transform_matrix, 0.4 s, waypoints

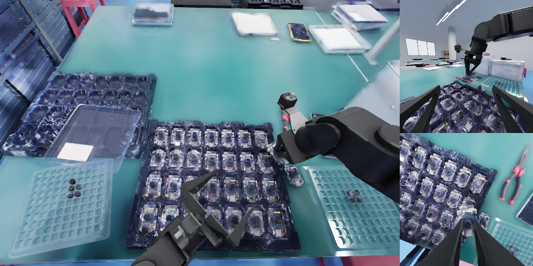R 548 -238 118, 30 13 -94, 36 -93 -2, 20. L 445 -99 129, 63 -73 27, -76 -65 0, 99. Camera 330 -21 518, 55 -4 -83, -2 -100 3
right matrix: 0.882 0.364 0.300 0.548 0.339 -0.931 0.133 -0.238 0.328 -0.015 -0.945 0.118; gripper: 0.020
left matrix: -0.174 -0.758 0.629 0.445 0.200 -0.653 -0.731 -0.099 0.964 -0.001 0.265 0.129; gripper: 0.099

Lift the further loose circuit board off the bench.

right matrix: 0.813 0.501 0.296 0.508 0.469 -0.865 0.178 -0.184 0.345 -0.006 -0.939 0.148; gripper: 0.008
left matrix: -0.172 -0.757 0.630 0.445 0.200 -0.653 -0.730 -0.099 0.965 0.000 0.264 0.129
